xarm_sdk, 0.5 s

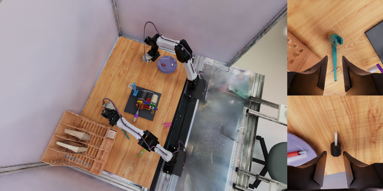R 388 -440 36, 7 25 -96, 95 -32 -1, 41. L 478 173 67, 27 -21 -94, -60 -80 0, 30. Camera 214 303 1349, 10 -28 -95, -94 -34 0
right.set_servo_cartesian([387.8, -439.6, 35.9, -179.4, -15.3, 71.3])
right.set_gripper_position(415)
left.set_servo_cartesian([478.4, 173.2, 67.3, 179.7, -19.9, -37.1])
left.set_gripper_position(304)

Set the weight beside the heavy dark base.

right.set_servo_cartesian([394.8, -442.9, 13.9, -180.4, -15.0, 71.7])
left.set_gripper_position(294)
